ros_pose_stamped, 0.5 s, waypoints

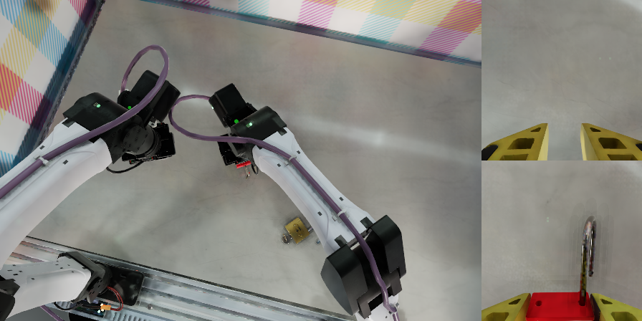R 355 65 55, 16 15 -98, 53 -84 -4, 38. L 296 234 126, 18 10 -98, 42 -91 -1, 20. Camera 142 16 748, 26 6 -96, 23 -97 1
right_pose: {position: {x: 0.3551, y: 0.0650, z: 0.0550}, orientation: {x: -0.955, y: -0.274, z: -0.098, w: 0.049}}
right_gripper: {position: 0.0383}
left_pose: {position: {x: 0.2959, y: 0.2343, z: 0.1256}, orientation: {x: -0.972, y: -0.211, z: -0.098, w: 0.028}}
left_gripper: {position: 0.0205}

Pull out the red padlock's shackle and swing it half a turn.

right_pose: {position: {x: 0.3316, y: 0.0550, z: 0.0223}, orientation: {x: -0.963, y: -0.259, z: -0.068, w: 0.017}}
right_gripper: {position: 0.0000}
left_pose: {position: {x: 0.2959, y: 0.2343, z: 0.1256}, orientation: {x: -0.972, y: -0.211, z: -0.098, w: 0.027}}
left_gripper: {position: 0.0211}
